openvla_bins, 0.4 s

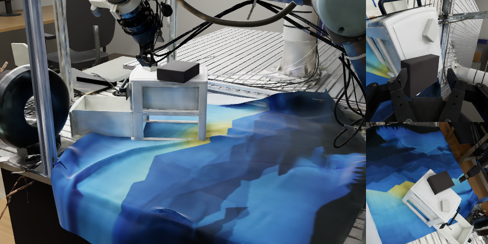R -74 -201 1239, 24 33 91, 22 -93 28, 73. Camera 564, 1 -93 -37

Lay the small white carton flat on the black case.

123 122 143 106 113 133 210
